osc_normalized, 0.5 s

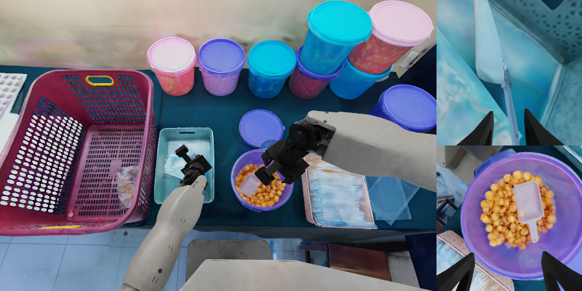R 362 -107 273, -15 13 -98, 77 63 -3, 63. L 479 155 41, 63 6 -77, 50 -80 34, 29. Base. Head 0 66. Camera 166 61 896, 41 1 -91, 1 -100 0

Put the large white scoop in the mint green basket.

[0.044, 0.042, -0.373, -0.017, 0.056, 0.331, 0.00, -0.052, -0.038, 0.078, -0.009, 0.002, -0.001, 0.34, 0.000, 0.000, 0.000, 0.000, 0.000]
